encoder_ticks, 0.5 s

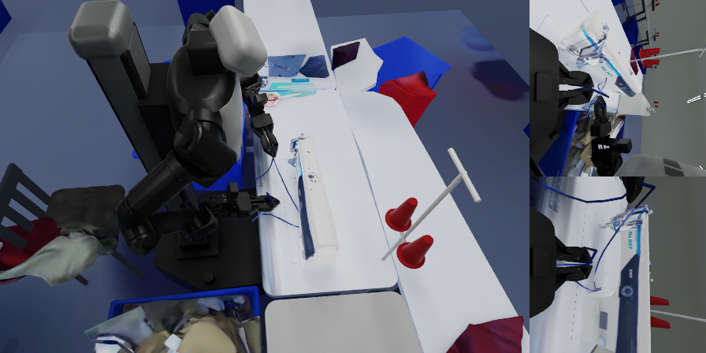R joints 52 -18 23 -102 6 -33 -25, 210 -131 70, 97 10 -24, 10 -99 0, 2. L joints 26 72 -28 -138 27 2 -13, 214 27 173, 26 -89 -37, -96 -28 0, 1. Camera 95 -715 1111, 6 56 -82, 99 -11 0
2636,1848,2315,883,2115,1668,1765,2,2342,2865,1731,475,2350,2070,1903,1

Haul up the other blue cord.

2630,1834,2327,882,2110,1669,1748,0,2300,2934,1771,516,2397,2111,1814,0
